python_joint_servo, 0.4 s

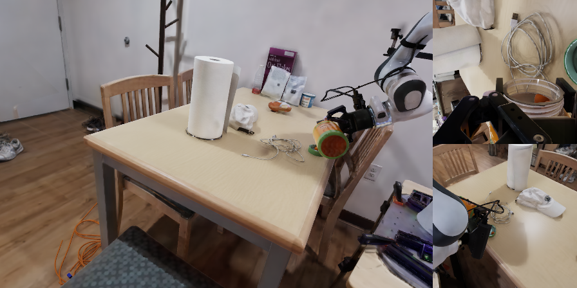R joints -4 7 -32 -156 100 122 116, 430 -108 98, 72 47 -51, -46 -22 -86, 62. Camera 137 826 408, 58 -69 -43, -71 -69 14
arm.servo_j([-0.073, 0.118, -0.556, -2.722, 1.753, 2.123, 2.026])
arm.gripper.move(0.062)

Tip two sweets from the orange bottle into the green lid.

arm.servo_j([-0.104, -0.238, -0.569, -2.865, 1.555, 2.297, 1.396])
arm.gripper.move(0.022)
